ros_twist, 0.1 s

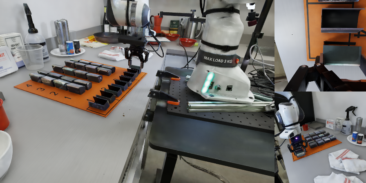R 347 -191 35, 0 0 -100, 100 -10 0, 64. Camera 94 594 350, 25 -83 -50, -95 -32 5

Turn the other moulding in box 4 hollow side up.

twist: {linear: {x: 0.003, y: -0.004, z: 0.024}, angular: {x: 0.15, y: -0.02, z: -0.01}}
gripper: {position: 0.052}
